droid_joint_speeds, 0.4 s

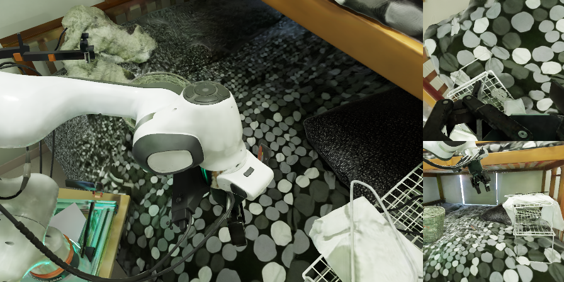R joints 1 -23 6 -130 -10 119 2, 24 -489 453, -17 -21 -96, 97 13 -20, 87. Camera -289 -461 1134, 62 6 -78, 9 -100 0

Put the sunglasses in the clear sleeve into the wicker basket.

[0.11, 0.14, 0.05, -0.03, 0.05, 0.14, -0.16, 0.01]
